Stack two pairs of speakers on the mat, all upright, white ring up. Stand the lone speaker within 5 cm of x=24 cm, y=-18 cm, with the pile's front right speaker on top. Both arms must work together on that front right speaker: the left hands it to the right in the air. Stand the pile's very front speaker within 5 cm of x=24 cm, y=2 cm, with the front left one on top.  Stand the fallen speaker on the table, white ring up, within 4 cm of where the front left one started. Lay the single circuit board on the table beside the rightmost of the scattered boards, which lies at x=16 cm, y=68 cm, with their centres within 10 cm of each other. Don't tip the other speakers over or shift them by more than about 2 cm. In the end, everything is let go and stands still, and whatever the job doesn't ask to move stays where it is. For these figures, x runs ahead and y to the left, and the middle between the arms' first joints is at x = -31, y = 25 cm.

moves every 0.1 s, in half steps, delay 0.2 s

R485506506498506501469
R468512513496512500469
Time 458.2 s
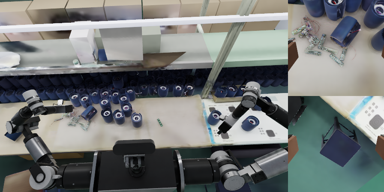C556 R608735351499600501573500569074e681682319 L365736389496583556600501505075e302724350

R444524523493522499486
R426532531491530500495
R411540537488534499500
R397544541487538500500
R394546543484540500500e405452585
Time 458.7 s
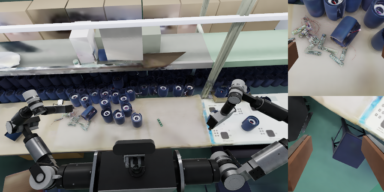C556 R591742358497600495587505550046e670674331 L365736389496583556600501505075e302724350

R396546542484540500500e401462582
R396546542487542500500
R394546543487542500500
R394546543486540499500
R394548543487540500500
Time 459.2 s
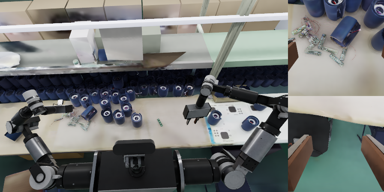C556 R562754371491598484599510511046e646666353 L365736389496583556600501505075e302724350

R391548543487540500500
R391546543487540500500
R393548542487540500500
R394548543485542501500
R392546544485542501500
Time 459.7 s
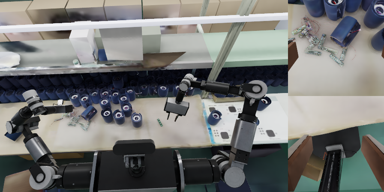C556 R533767383483596477595510471046e621671371 L365736389496583556600501505075e302724350

R391546543487540500500
R391548543487540500500
R391548543487540500500
R404542538488536499500
R415536532489532501500
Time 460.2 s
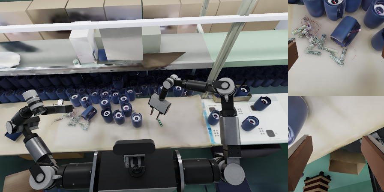C556 R504779395471592474576505435046e599683382 L365736389496583556600501505075e302724350

R438528524492524502500e458548518
R458520516494516501500e473540512
R477508508497508499500
R494502501
hold
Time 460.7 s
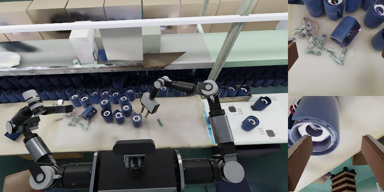C556 R489785401466590474562501421046e587693386 L365736389496583556600501505075e302724350

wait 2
R490510494
R479520486
R472534477
R465542473
R473542478e480534509
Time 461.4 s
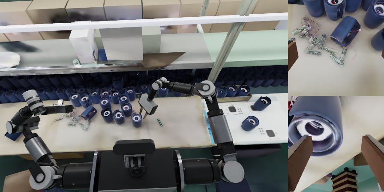C556 R485789398466590474561501421046e584695387 L365736389496583556600501505075e302724350

R480538484e487534509
R484532488
R491528491
R498516496498500501460
R500504500498500501460
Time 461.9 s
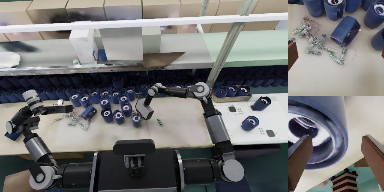C556 R480799394466590474562501421046e580701388 L365736389496583556600501505075e302724350

R500500500500500500475
R500500500500500500485
R500500500500500500485
R500500500500500500485
R504478500 L516510505497492495469
R507454501 L530518509493482490469
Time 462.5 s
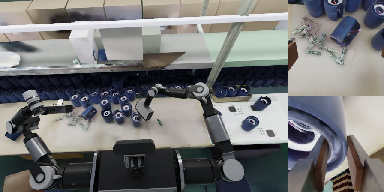C556 R480799394466590474561500421016e581701388 L365736389496583556600501505075e304724352

R540442510501502502490 L552532517486470483487
R570438517501506502490 L574544524482462475500
R600460526500510500490 L590556529479454473500
R622488532500514500490 L600562530474446469500
R630498535500514500490 L606564532473446467500
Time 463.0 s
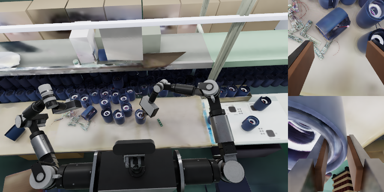C556 R494787397465590475559500419016e595693386 L381746394496590543592486538045e316727361

R629498533500514500490 L606564532476446468500
R629498533502514499490 L606564532476444468500
R629498533502512499490 L606564532473444467500
R629498533500514500490 L605564530473444467500
R629498533500514500490 L605562530475444466500
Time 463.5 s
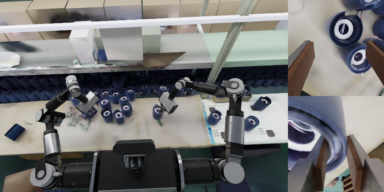C556 R529787406462590480548501412016e624689381 L409763403510597522551476583045e335738373

R628498531501514502490 L606562532475446466500
R628500531501514502490 L604564533473446467500
R629502533500512500490 L592558528476450472500
R629502533500512500490 L582550522480456475500
R618514530500512500490 L561536517485470481500e533550494
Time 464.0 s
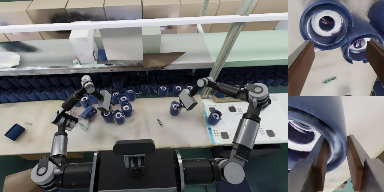C556 R564787414460590485537501407016e648691370 L437779411532594510496491599045e348753375

R605528526500508500490 L540526510491480487500
R576532518 L521512505496488493500
R551530511 L504504500
R525516505
R505504502
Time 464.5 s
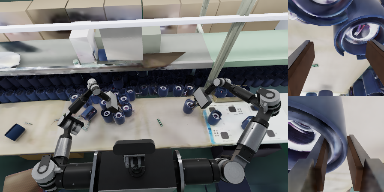C556 R588793420459590487532501405016e660696364 L447785414540591510478499598045e354761374

hold
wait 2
R502514499 L511512503
R503528501 L520522507
R503528501 L530534509
R502522499 L537542510498502501500
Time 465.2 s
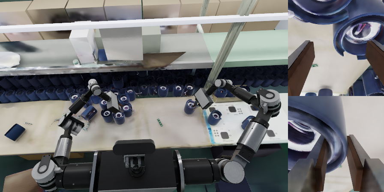C556 R589796420459590487532501405016e660698364 L449787415541591510478499597045e356762374

R502512499500500500528 L529542507
R500504500500500500528 L521538505
R500500500500500500517 L514532501
L510528502
L504516503500500500460
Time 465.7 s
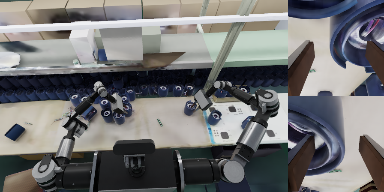C556 R589799420459590487532501405041e660699364 L456797416540591509478500598045e360766374

L500504500500500500460
L500500500500500500477
L500500500500500500484
L500500500500500500484
L500500500500500500484
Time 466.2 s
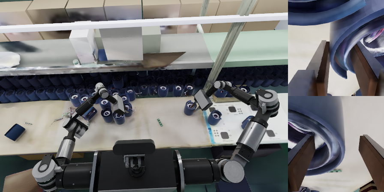C556 R589799420459590487532501405041e660699364 L456799417540591509478500598018e362766374

R505480502 L506478499
R508458502 L513458500
R491434505 L541438492
R473418505500504500500 L563426482500504500490
R428426502500506500500 L587428467500506500490
R391442500500508500500 L603434459502506499490
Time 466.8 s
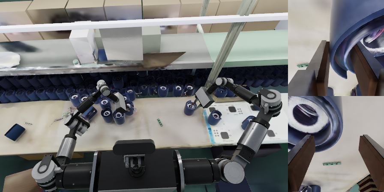C556 R587786421459590487531500405041e658693364 L464787415540591508479500598018e369759377

R380448496500506500500 L608438456502508499490
R381448494502506499500 L608438456500508500490
R381448494502506499500 L598444459500506500490
R382448495500506500500 L588448462500506500490
R380448496500506500500 L565462472e546442500
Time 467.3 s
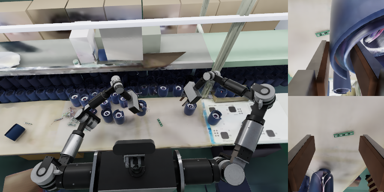C556 R556772420458590490524501403041e643683369 L491771403541591506485500599017e389746380

R379448495500506500500 L544474481e525448500
R379448495500506500500 L520488494
R380450496500508500500 L505496497
R393454496500506500500
R404458495500504500500e430494513 Le488480504
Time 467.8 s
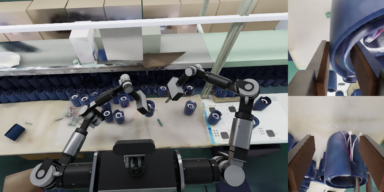C556 R524758419457590493517500401041e622675374 L501765399541591505486501599017e398736380

R428470498e449502511 Le487474505
R451482497500502500500 L497498504
R477492499
R493496499
hold
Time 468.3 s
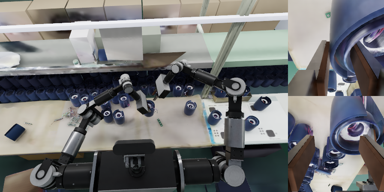C556 R508751418457590494514501401041e608673376 L501765399541591505486500599017e397734380

hold
hold
hold
R490512498
R480524497
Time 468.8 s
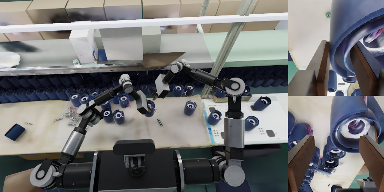C556 R508751418457590494514500401041e607673377 L501765399541591505486501599017e397733381

R469540496
R461548496
R470546495
R479542495
R485536497
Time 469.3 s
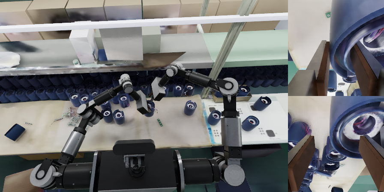C556 R500760418457590494514501401041e602677379 L501765399541591505486501599017e397733381

R490530498
R497516499500502500460
R499504498500502500460
R500500500500500500478
R500500500500500500483
